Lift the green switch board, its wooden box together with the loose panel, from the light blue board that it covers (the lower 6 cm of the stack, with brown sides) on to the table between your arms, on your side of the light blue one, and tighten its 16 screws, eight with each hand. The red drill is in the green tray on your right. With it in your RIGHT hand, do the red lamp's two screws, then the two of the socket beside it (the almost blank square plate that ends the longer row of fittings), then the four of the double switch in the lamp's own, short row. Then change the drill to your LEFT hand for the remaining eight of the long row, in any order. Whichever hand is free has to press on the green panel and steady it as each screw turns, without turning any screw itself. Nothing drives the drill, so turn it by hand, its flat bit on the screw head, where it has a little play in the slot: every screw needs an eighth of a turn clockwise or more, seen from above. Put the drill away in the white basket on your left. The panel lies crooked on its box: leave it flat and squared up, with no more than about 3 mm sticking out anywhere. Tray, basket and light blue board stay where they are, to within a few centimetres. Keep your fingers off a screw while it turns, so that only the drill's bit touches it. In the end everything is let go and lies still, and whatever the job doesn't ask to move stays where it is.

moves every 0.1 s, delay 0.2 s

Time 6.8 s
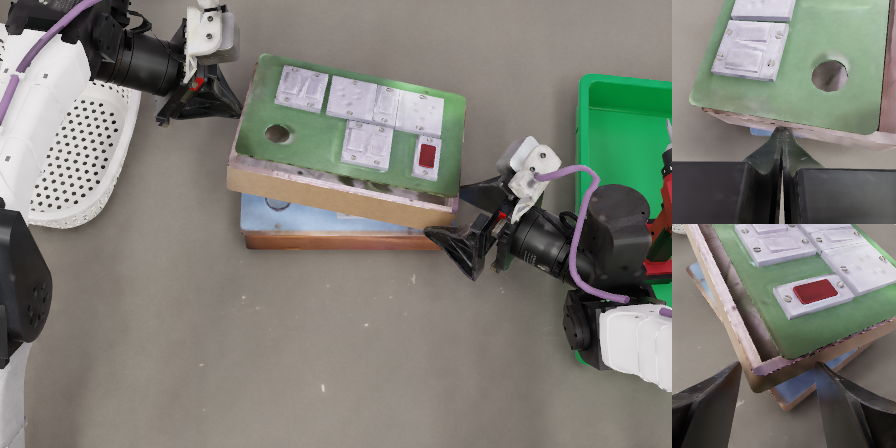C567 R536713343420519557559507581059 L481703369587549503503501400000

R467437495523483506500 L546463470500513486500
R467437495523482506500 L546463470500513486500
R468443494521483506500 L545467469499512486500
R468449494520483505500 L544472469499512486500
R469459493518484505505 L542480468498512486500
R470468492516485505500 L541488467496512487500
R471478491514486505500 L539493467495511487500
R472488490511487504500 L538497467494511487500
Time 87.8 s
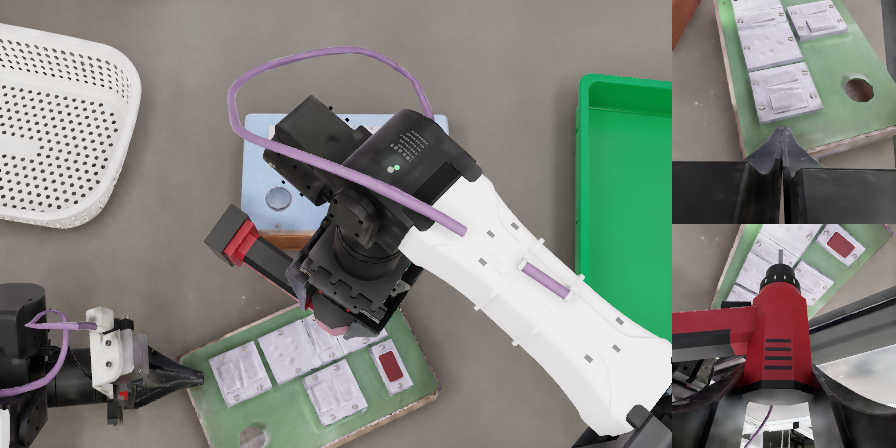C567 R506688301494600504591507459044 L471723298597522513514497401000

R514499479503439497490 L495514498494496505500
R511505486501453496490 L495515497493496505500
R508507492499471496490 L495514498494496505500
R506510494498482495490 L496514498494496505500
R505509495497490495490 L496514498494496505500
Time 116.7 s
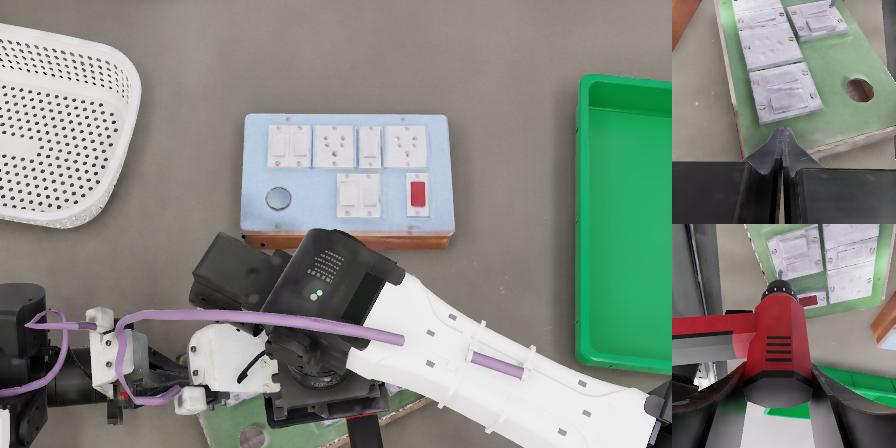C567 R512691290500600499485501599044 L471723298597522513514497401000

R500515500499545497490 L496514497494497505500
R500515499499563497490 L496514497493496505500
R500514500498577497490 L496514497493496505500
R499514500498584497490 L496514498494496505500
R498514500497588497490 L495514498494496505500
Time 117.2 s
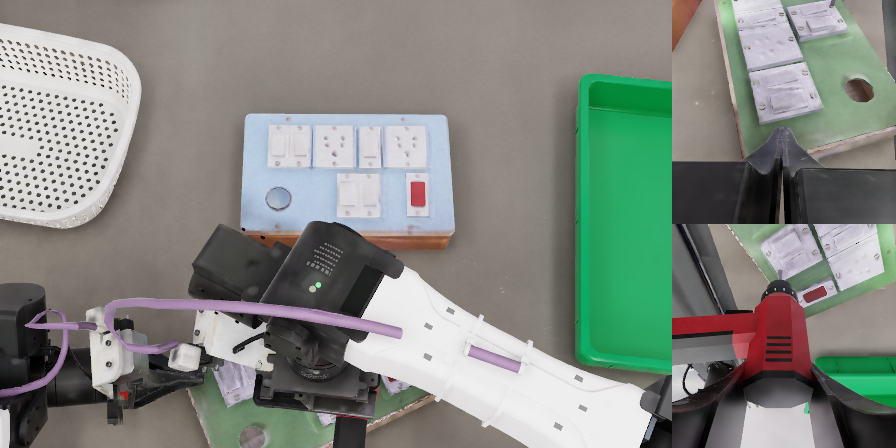C567 R512691289500600500520500598044 L471723298597522513514497401000

R498514500498589497490 L495514498494496505500
R497514501498585496490 L495514498494496505500
R497515501497580496490 L496514497494497505500
R501500497499557501490 L496514497494497505500
R505486494502537507490 L496514497493497505500
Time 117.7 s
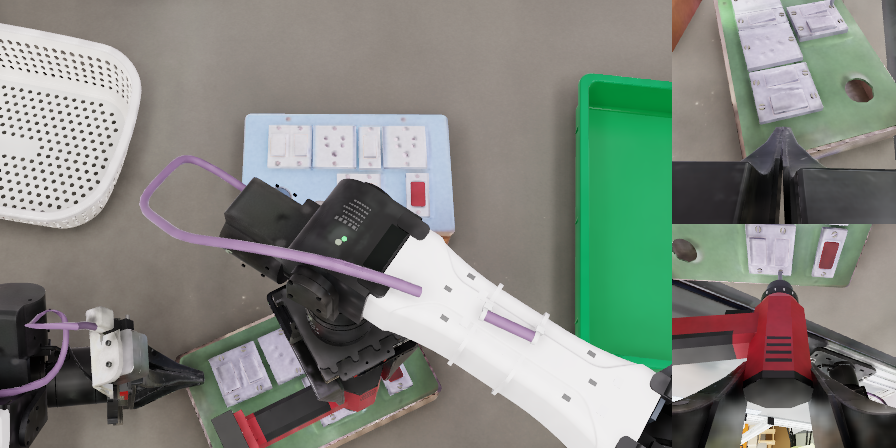C567 R511691290501600500592499539044 L471723298597522513514497401000

R508477492505520509490 L496514497493496505500
R510470492507511511490 L496514497493496505500
R504471494507499511490 L496514497494496505500
R500478494506490509490 L495514498494496505500
R491489493504473505490 L495514498494496505500
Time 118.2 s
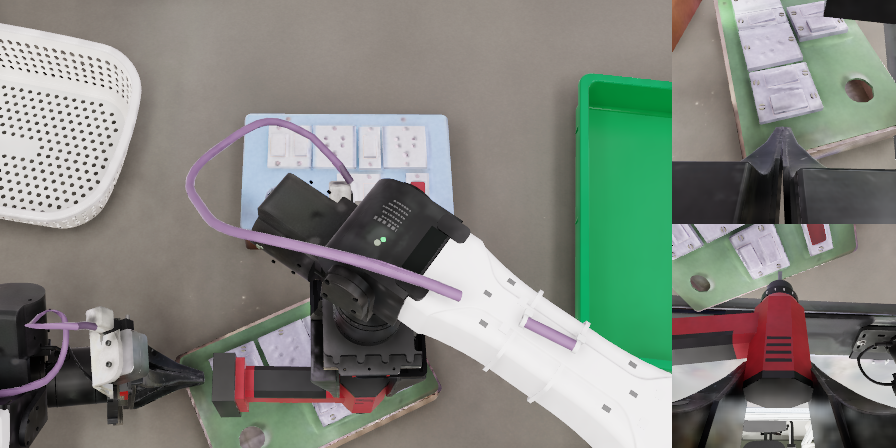C567 R512688288498600503600502502044 L471723298597522513514497401000

R483495492503458502490 L495514498494496505500
R479502496502459501490 L496514497494497505500
R480510501501466499490 L496514497494497505500
R488512504500479499490 L496514497493497505500
R491508506500489500490 L496514497493497505500
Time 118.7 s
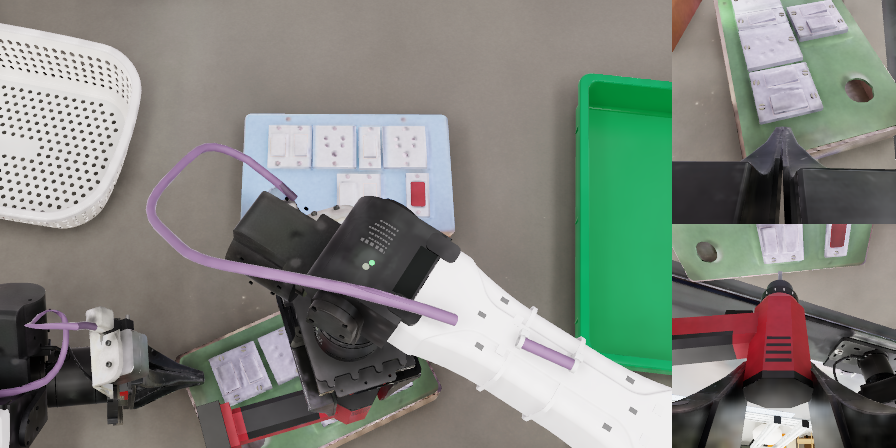C567 R509687285496600503594503534044 L471723298597522513514497401000

R493499505501494503490 L496514497493496505500
R493494504502497505490 L496514497494496505500
R494493503502498505490 L496514497493496505500
R495493503502499505490 L495514498494496505500
R495493503502499505490 L495514498494496505500
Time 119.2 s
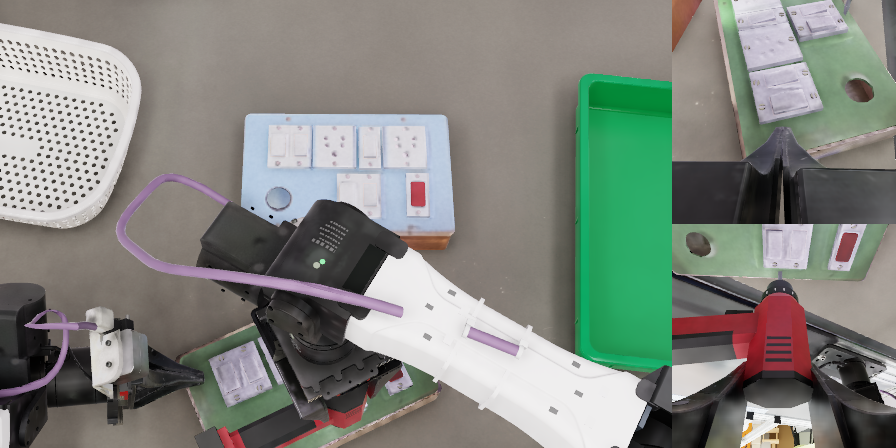C567 R508692286501600500589499546044 L471723298597522513514497401000

R495493503502499505490 L495514498494496505500
R495493503502499505490 L496514497494497505500
R496494502502500504490 L496514497494497505500
R497495501501500503490 L496514497493496505500
R499496500 L496514497493496505500
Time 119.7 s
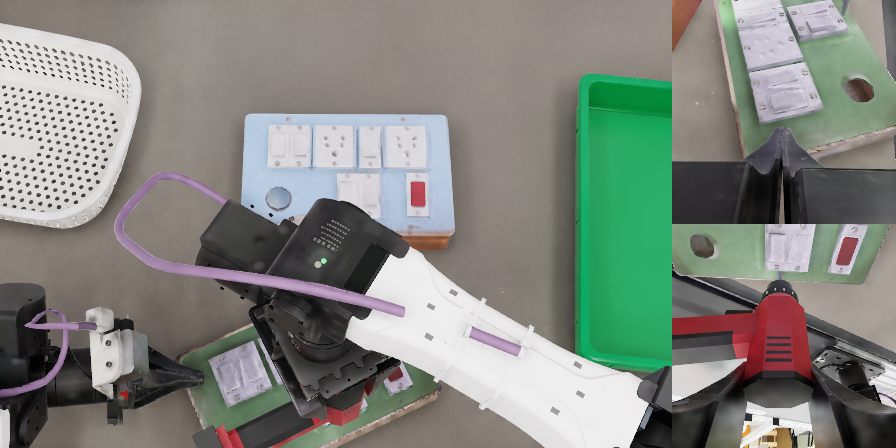C567 R507691286499600501588500547044 L471723298597522513514497401000

R500496500 L495514497493496505500
R500497500 L495514498494496505500
R501497499 L495514498494496505500
R501497499 L496514497494497505500
R501497500 L496514497493497505500
R501497500 L496514497493496505500
R501498500 L496514497493496505500
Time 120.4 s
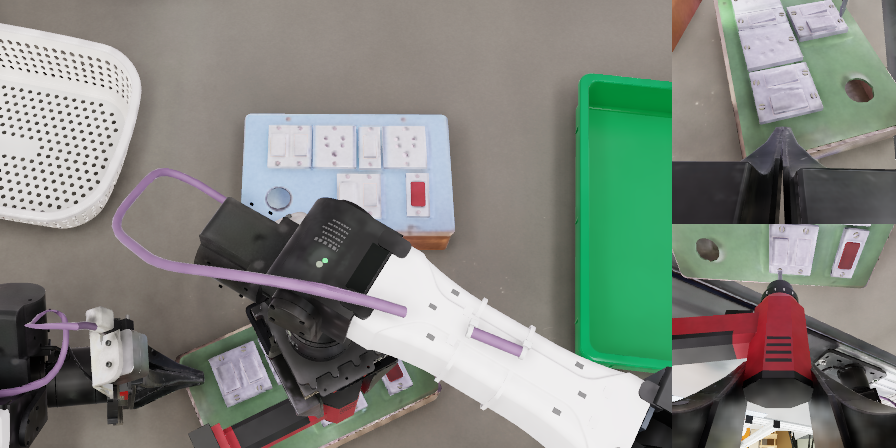C567 R506690287498600502588501547044 L471723298597522514514497401000

L496514497494496505500
L495514498494496505500
L495514498494496505500
L495514498494496505500
R499503500 L496514497494497505500
R499506500499500498490 L496514497494497505500
R498509500498500497490 L496514497493496505500
R498511501498500497490 L496514497493496505500
R498514501498500496490 L496514497493496505500
R497517501497500495490 L495514498494496505500
R497520501497500494490 L495514498494496505500
R497522502496500493490 L495514498494496505500
R497522502496500493490 L496514497494497505500
R497520502496500494490 L496514497493497505500
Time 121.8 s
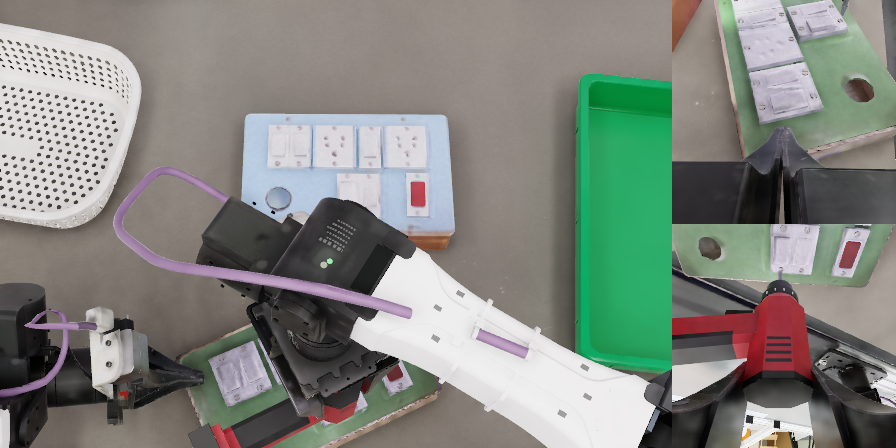C567 R506690286497600502588502547044 L471723298597522514514497401000

R497517501497500495490 L496514497493496505500
R498515501497500495490 L496514497493497505500
R498514500498500495490 L496514497493496505500
R498514501498500495490 L495514498494496505500
R498514500498500496490 L496514497493496505500
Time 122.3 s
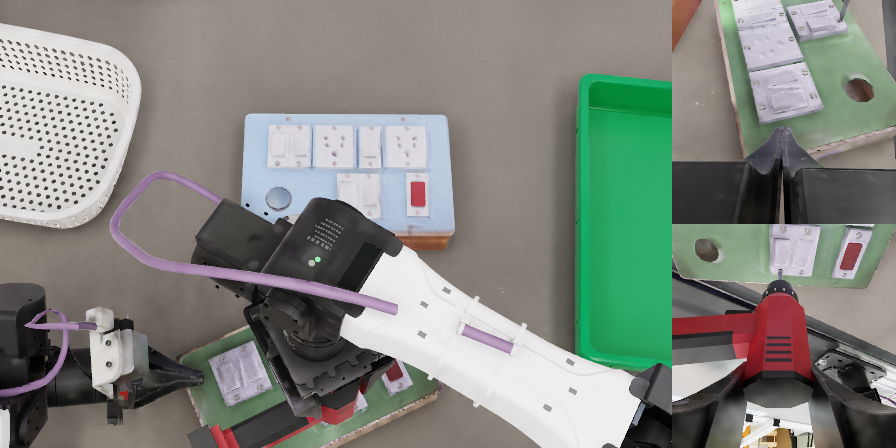C567 R506692287499600500588501547044 L471723298597522514514497401000

R499514501498500496490 L495514498494496505500
R499514501498500496490 L496514498494497505500
R499514501498500496490 L495514498494497505500
R499513501498510496490 L496514497493496505500
R499513501498520496490 L496514497494497505500
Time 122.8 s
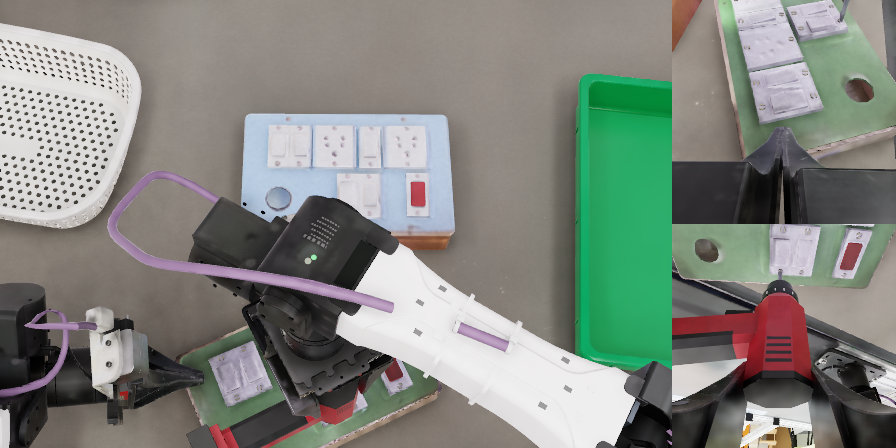C567 R506692287500600500588500547044 L471723298597522514514497401000

R498513501498540496490 L496514497494497505500
R498513501498556495490 L495514498494496505500
R498514502498569495490 L496514497493496505500
R498514502499575494490 L496514497493496505500
R498514502499578493490 L496514498494497505500
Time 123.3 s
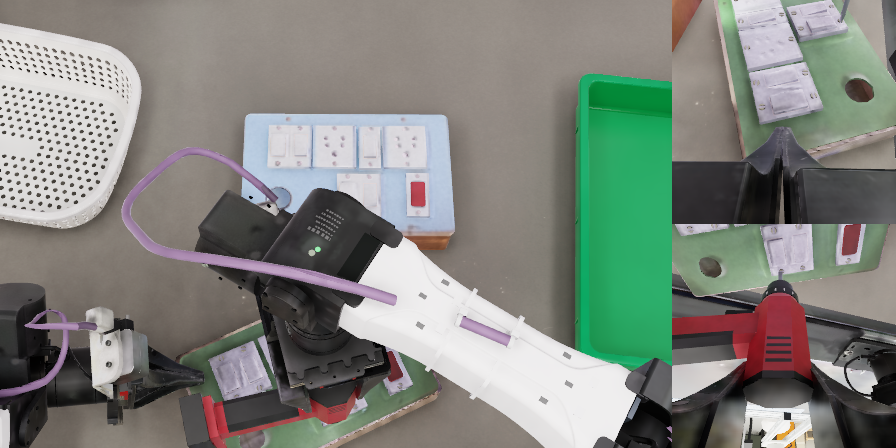C567 R505692287501600499598500518044 L471723298597522513514497401000

R498514502500579493490 L495514498494496505500
R499514501500575493490 L495514498494496505500
R501514501500572493490 L496514497494497505500
R506499500501552498490 L496514497493497505500
R511484498504534503490 L496514497493496505500
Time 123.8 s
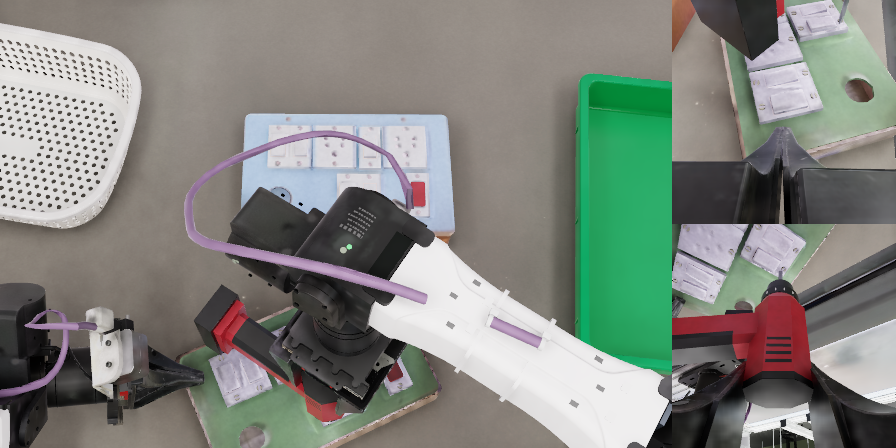C567 R503692288502600497573497432044 L471723298597522513514497401000

R514476496506518506490 L496514497493496505500
R516468494508510508490 L496514497493496505500
R513469494508498508490 L495514498494496505500
R510475493507489506490 L495514498494496505500
R508485492507468503490 L495514498494496505500
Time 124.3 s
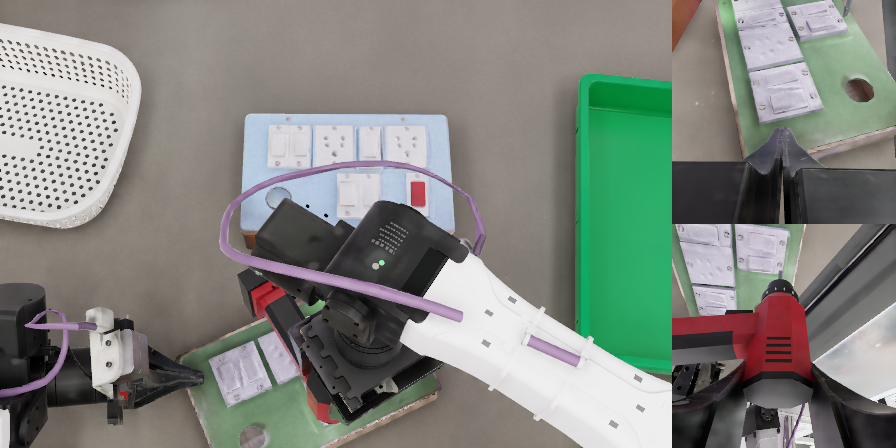C567 R505689287499600499552500415044 L471723298597522513514497401000

R506490490507450501490 L496514497494497505500
R506490490508435500490 L496514497493497505500
R505490493509426500490 L496514497493496505500
R506492497509420500490 L496514497493496505500
R510494500510418499490 L496514497493496505500
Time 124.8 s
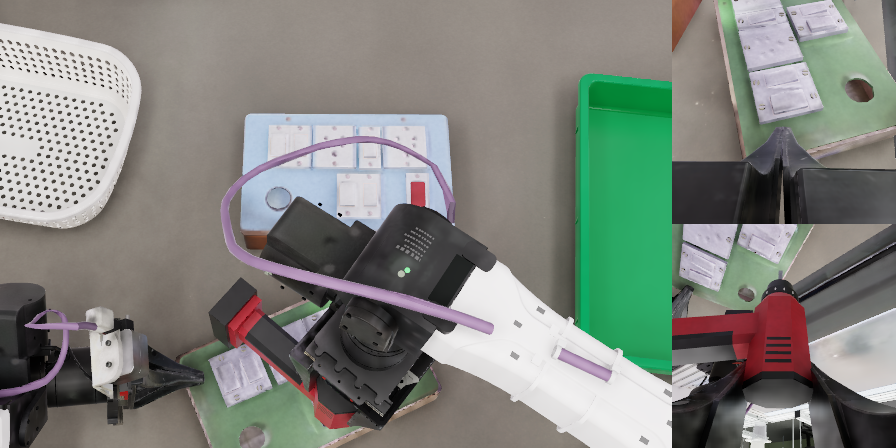C567 R506685284494600501583506444044 L471723298597522513514497401000

R511495504510417498490 L495514498494496505500
R511494508510416498490 L495514498494496505500
R508493513511415498490 L495514498494496505500
R507493517511415498490 L496514497494497505500
R505493520511416498490 L496514497493497505500
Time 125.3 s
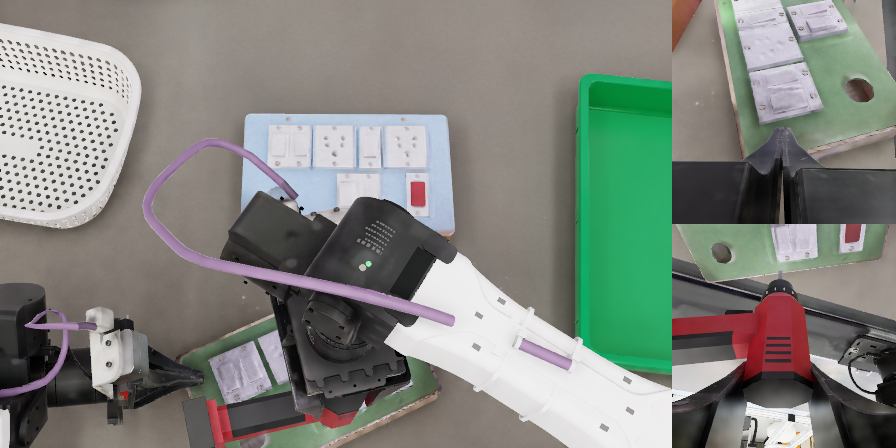C567 R507686285492600502594507534044 L471723298597522514514497401000

R502493522511416497490 L496514497493496505500
R497494523510419497490 L496514497493496505500
R493495523510422496490 L496514497493496505500
R492501519507438495490 L495514498494496505500
R493506515504452494490 L495514498494496505500
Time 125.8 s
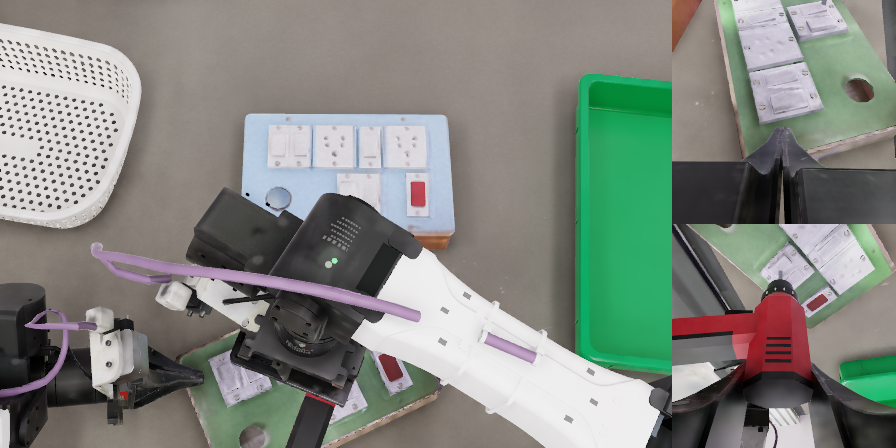C567 R506686293489599503518499598044 L471723298597522514514497401000

R497507509502470494490 L495514498494496505500
R499506505501482495490 L496514497494497505500
R502499501501490497490 L496514497493497505500
R503494500502495499490 L496514497493496505500
R504492499502497499490 L496514497493496505500
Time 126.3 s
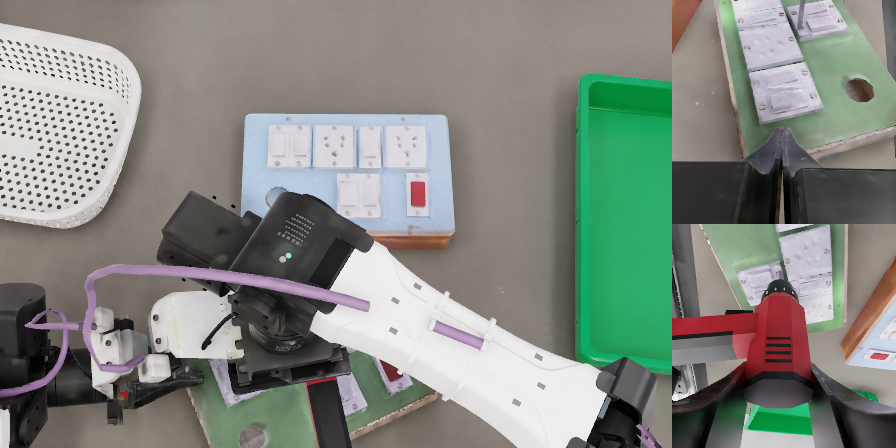C567 R502691298494600500480499598044 L471723298597522514514497401000

R504491499502498499490 L496514497493496505500
R504491499 L495514498494496505500
R504491498 L495514498494496505500
R506493497 L495514498494496505500
R507496497 L496514497494497505500
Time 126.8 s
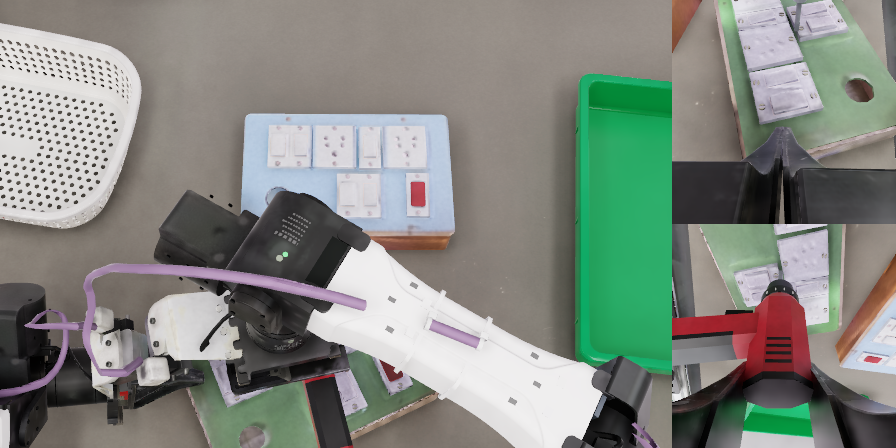C567 R501691299493600501477497597044 L471723298597522514514497401000

R506496498 L496514497493497505500
R505496500 L496514497493496505500
R503496500 L496514497493496505500
R501497500 L496514497493496505500
R501497500 L495514498494496505500
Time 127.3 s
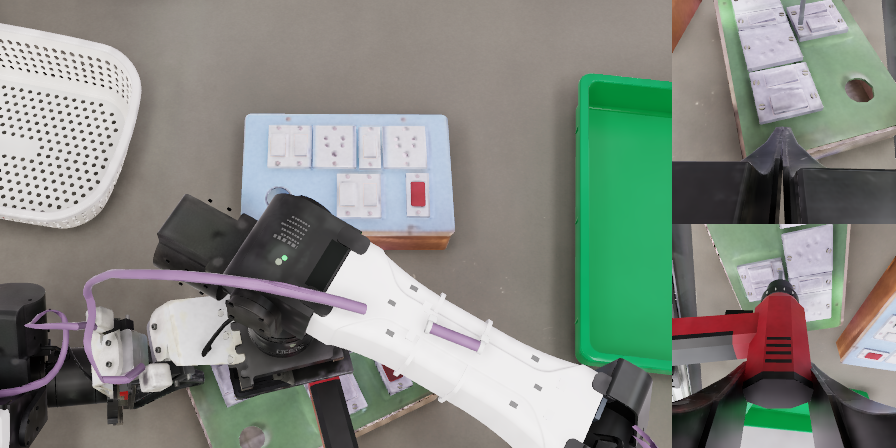C567 R503690298495600501476498597044 L471723298597522514514497401000

R500497500 L495514498494496505500
R500497500 L495514498494496505500
R500497500 L496514497494497505500
R500497500 L496514497493497505500
R500497500 L496514497493497505500
R500497500 L496514497493496505500
R500497500 L496514497493496505500
R500497500 L496514497493496505500
R501498500 L495514498494496505500
L495514498494496505500
L495514498494496505500
L496514497494497505500
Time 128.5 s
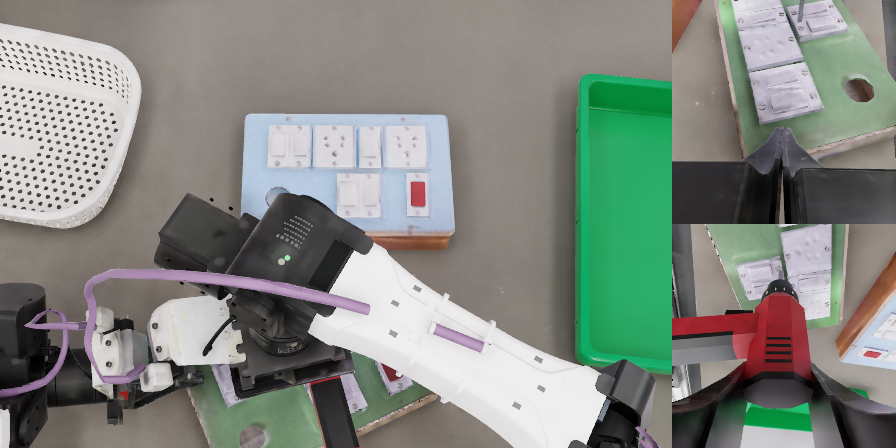C567 R503689298494600501476497597044 L471723298597522514514497401000

R500503500 L496514497494497505500
R500503500 L496514497493497505500
R500503500 L495514497493496505500
R500503500 L496514497493496505500
R500503500 L496514497493497505500
R500503500 L496514497494497505500
R503492498501500503490 L495514498494496505500
R507482496503500506490 L496514497493497505500
R509482494502508506490 L496514497493497505500
R508484493501516506490 L496514497493497505500
R508492489498535505490 L496514497493497505500
